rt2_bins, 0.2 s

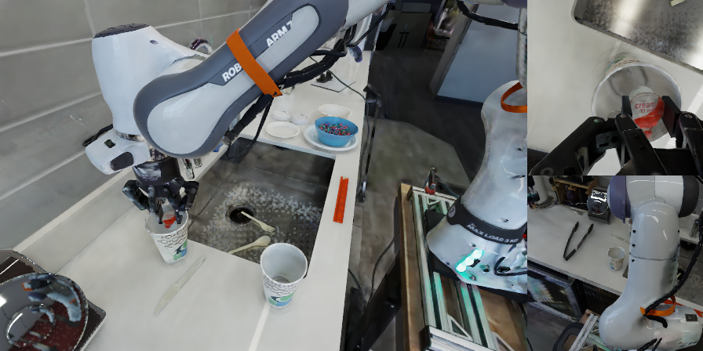R 620 277 289, -1 -1 -100, -91 -41 1, 34. Camera 321 553 692, 27 -75 -61, -92 -38 6

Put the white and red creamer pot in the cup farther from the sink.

0 128 128 122 128 128 128 255
